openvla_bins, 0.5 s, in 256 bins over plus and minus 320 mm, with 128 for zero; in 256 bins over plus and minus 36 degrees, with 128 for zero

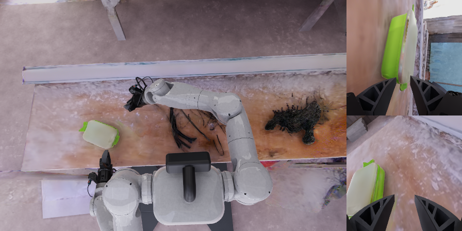R -235 -52 1204, -75 19 64, 38 -66 65, 30. L -334 191 1180, -10 -81 58, -5 -58 -81, 31. Camera 1239, -2 -31 -95

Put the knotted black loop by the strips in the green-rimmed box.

128 128 128 128 128 128 84 128 129 117 127 128 127 157
